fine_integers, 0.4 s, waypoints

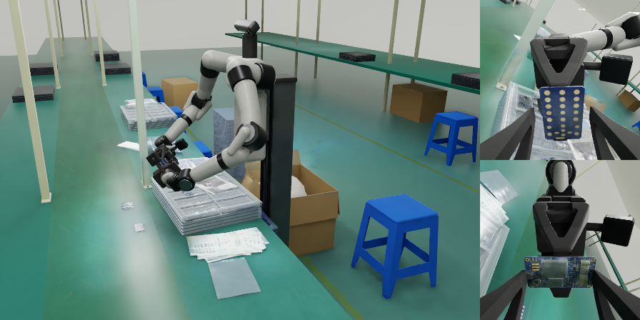R 384 -8 217, 12 99 -6, 57 -2 82, 59. L 385 12 219, -12 -99 5, -81 12 57, 49. Base. Camera 648 1681 853, -31 -89 -34, -95 32 0
38392,-801,21717,-7329,-19375,-18992,5931,38528,1193,21873,13390,-8044,6737,4904,0,0,0

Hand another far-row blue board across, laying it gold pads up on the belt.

38376,-798,21698,-7333,-19373,-18989,5440,38539,1195,21884,13389,-8053,6726,2852,-13,-19,0
